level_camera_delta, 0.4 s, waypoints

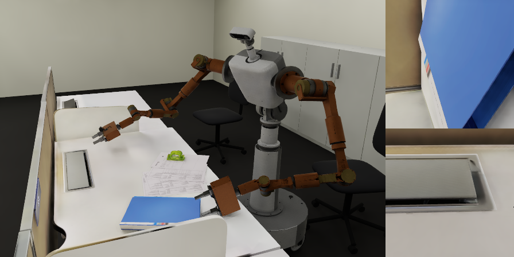R -587 774 1926, -87 40 -30, -33 0 94, 83. L 36 799 1246, -93 34 -14, 32 94 14, 84. Base. Camera 858, 0 34 94, 100 0 0

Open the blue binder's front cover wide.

R500500500500500500501 L491503502500500499500
